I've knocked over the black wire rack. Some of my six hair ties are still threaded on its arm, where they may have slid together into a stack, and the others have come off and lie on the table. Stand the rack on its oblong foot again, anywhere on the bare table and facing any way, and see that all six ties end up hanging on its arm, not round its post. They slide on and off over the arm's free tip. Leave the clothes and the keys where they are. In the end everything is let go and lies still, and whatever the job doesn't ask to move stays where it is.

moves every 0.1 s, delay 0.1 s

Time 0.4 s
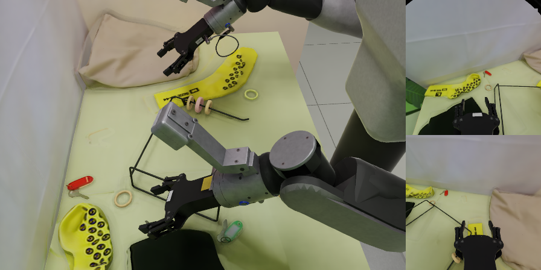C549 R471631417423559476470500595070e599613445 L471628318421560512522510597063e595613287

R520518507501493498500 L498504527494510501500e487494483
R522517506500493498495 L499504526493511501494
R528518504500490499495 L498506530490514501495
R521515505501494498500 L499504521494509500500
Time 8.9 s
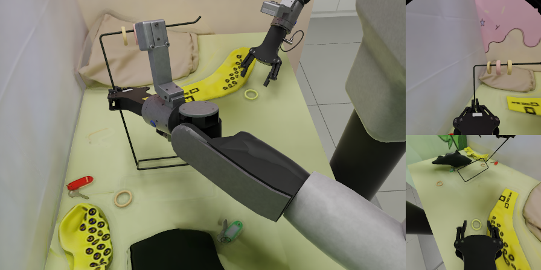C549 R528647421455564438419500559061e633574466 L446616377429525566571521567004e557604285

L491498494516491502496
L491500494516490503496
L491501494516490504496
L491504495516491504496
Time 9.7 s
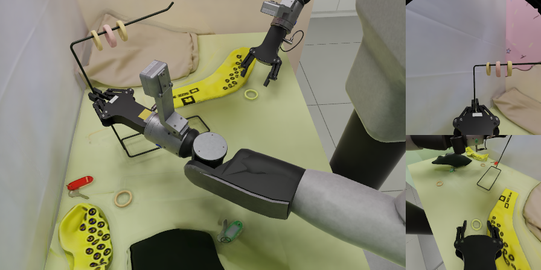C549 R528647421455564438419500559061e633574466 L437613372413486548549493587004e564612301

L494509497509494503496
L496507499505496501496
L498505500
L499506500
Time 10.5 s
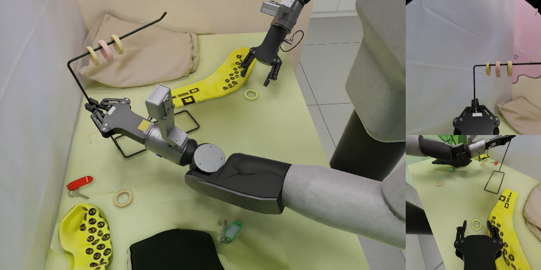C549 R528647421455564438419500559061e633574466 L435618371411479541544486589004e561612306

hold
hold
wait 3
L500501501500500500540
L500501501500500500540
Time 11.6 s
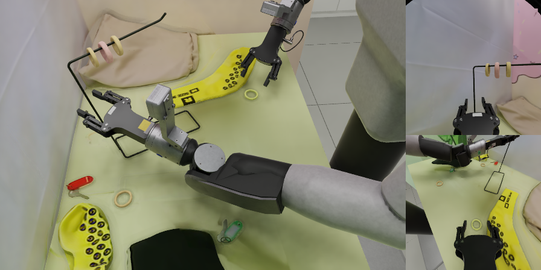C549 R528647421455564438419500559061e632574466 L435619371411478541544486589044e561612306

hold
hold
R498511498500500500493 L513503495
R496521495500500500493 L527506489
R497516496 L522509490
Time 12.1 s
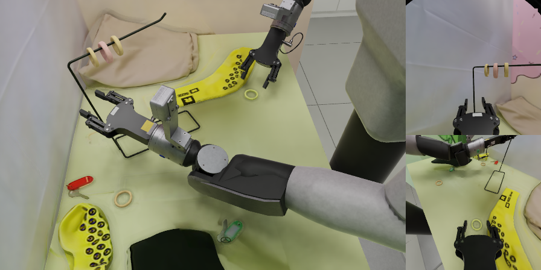C549 R528652420455564438419500559055e631576466 L441620368411478541544486589044e566613303

R497511498 L520508486499498499500
R497513499 L524504480499497499500
R498511499 L520506483
R499507499 L514502478499495499500
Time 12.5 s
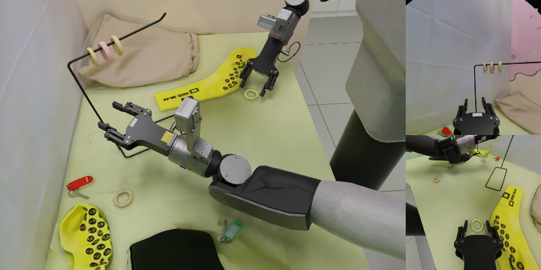C549 R527656420455564438419501559055e630578466 L448621363410480539542487590044e573615297

R499507500 L512498469498492499500
R499508501 L513499466497491498500
R499505501501500500473 L513500466497491498500
R499502500501500500473 L514499466498491498500
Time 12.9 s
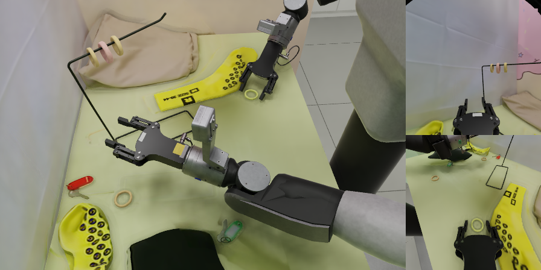C549 R527658420455564438419500559044e629579466 L452620350406483528531489595044e581614291

R499500500500500500484 L514500466498492498500
L514500467497492499500
L514500465497491498500
L514500467497491498500
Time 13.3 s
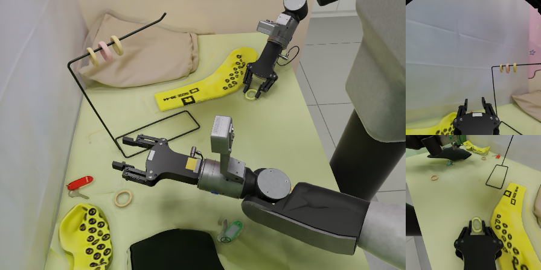C549 R527658420455564438419500559029e629580466 L458620335402486515517493598044e590613285

L514499467497491498500
L515500466497491498500
L515499467497491498500
L515499467497491498500
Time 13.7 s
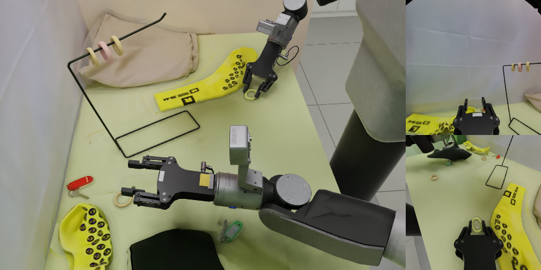C549 R527658420455564438419500559029e629580466 L464620321401490503503497600044e597611281

L515498467497491498500
L514499469497491498500
L509499482498495499500
R500491500 L503500494
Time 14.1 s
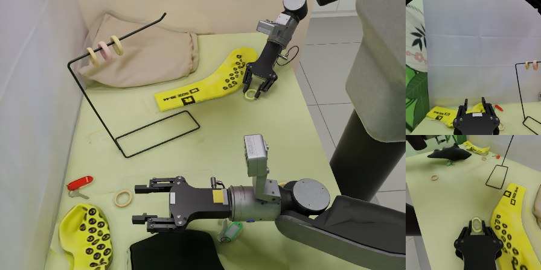C549 R527658420455564438419500559029e629579466 L468619312401491494494500600044e601609279

R500484500 L501500498
R500483500 L500500498
R501486500 L500500498
R501489500
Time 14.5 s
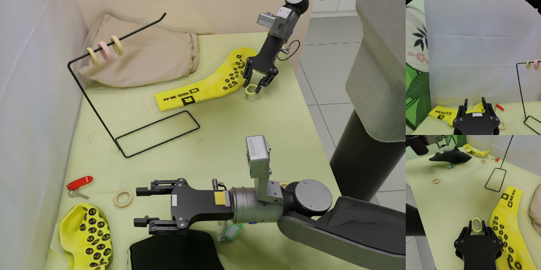C549 R527652420455564438419500559029e630577467 L468619312401491494494500600044e601609279

R501491500
R500492500
R500492499
R500492499
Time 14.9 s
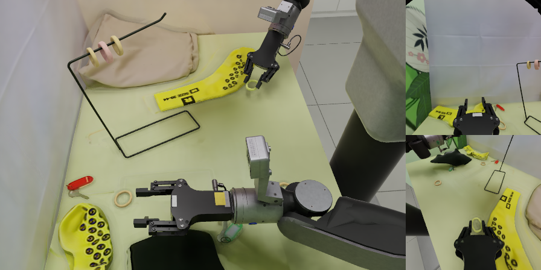C549 R527649420455564438419500559029e631576467 L468619311401491494494500600044e601609278

R501492500
R501495500
hold
hold
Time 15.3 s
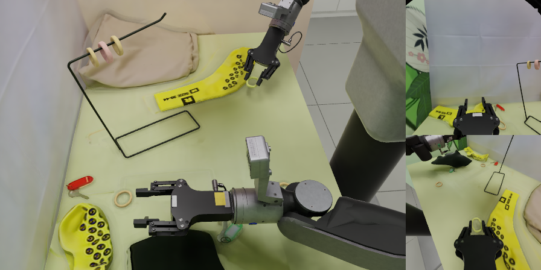C549 R527647420455564438419500559029e632575466 L468619311401491494494500600044e601609278

hold
R491485496495501505500
R481471493490502511500
R477466493489503513500
R477466493489503513500
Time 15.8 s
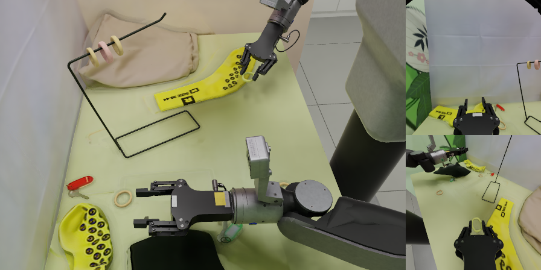C549 R521637417447551432421497561029e632578464 L468619311401491494494500600044e601609278

R477466492488502513500
R477466492488502513500
R477466492488503513500
R477465491488503513500
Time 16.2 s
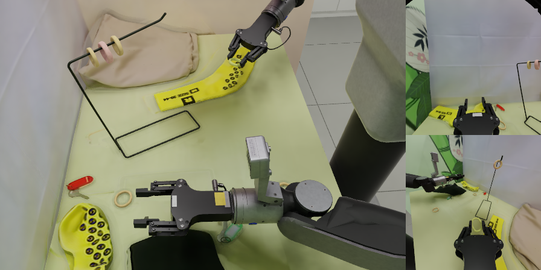C549 R512622414437527427424493564029e631584460 L468619311401491494494500600044e601609278

R477465491488503513500
R476464491488502513500
R476464491488502513500
R476464491488503513500
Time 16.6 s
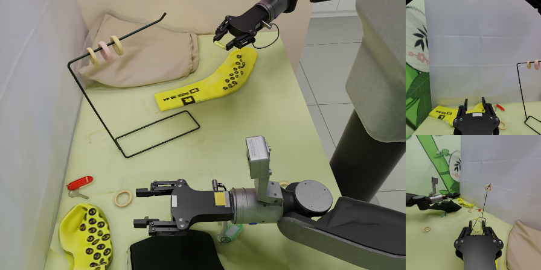C549 R503607410432502427427490568029e626592456 L468619311401491494494500600044e601609278

R476464491487503513500
R477463491487502513500
R476463491488502513500
R476462491488502513500
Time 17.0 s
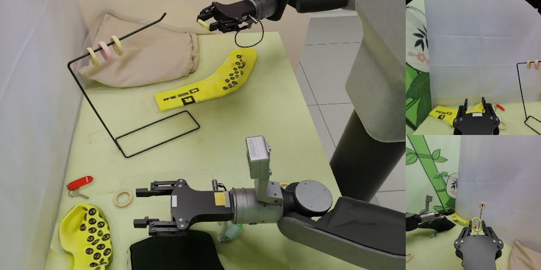C549 R493592406431476431431489572029e618601452 L468619311401491494494500600044e601609278

R477462492487502513500
R477462492487502513500
R485478495492501508500
R494492498497501503500
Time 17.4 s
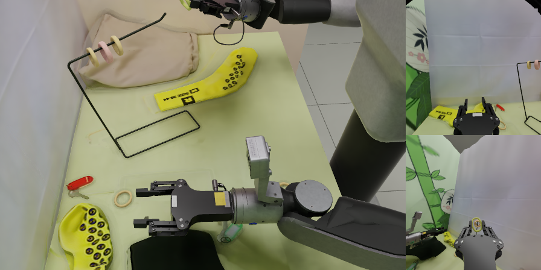C549 R485579404436455438435489575029e609609446 L468619311401491494494500600044e601609278

hold
hold
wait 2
R492504494
R484508487
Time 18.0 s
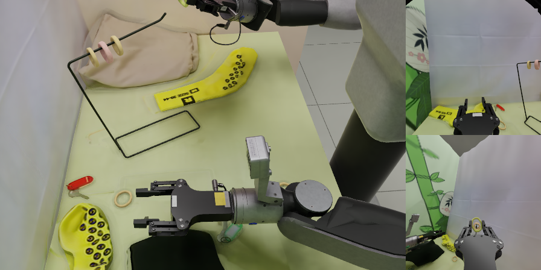C549 R483581402435455438435489576029e605611444 L468619311401491494494500600044e601609278

R482509485
R482509486
R484509489
R485508492
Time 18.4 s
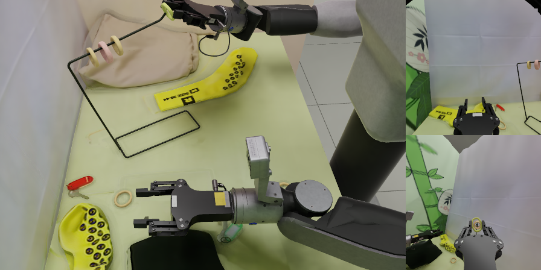C549 R477584397435455438435489576029e600613442 L468619311401491494494500600044e601609278

R485507491
R484505489
R485503489
R487502491
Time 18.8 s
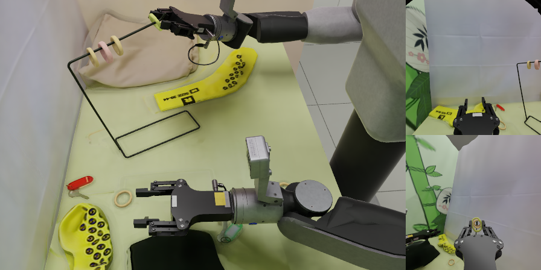C549 R471587393435455438435489576029e594615439 L468619311401491494494500600044e601609278

R489502493
R493501496
R495501497
R494502496
